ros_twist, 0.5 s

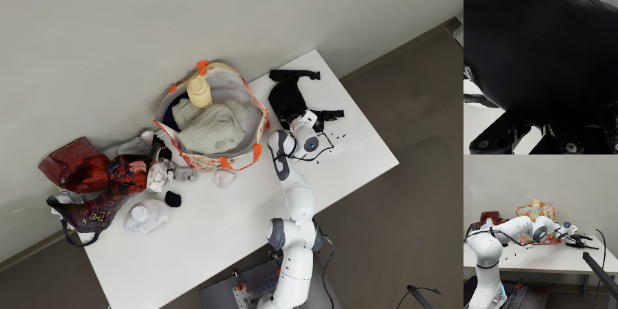R 826 -461 47, 72 -16 -67, 22 98 0, 36. Camera 347 59 1599, 24 -10 -97, -39 -92 0

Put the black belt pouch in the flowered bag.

twist: {linear: {x: -0.070, y: 0.004, z: -0.001}, angular: {x: 0.00, y: 0.00, z: 0.00}}
gripper: {position: 0.000}
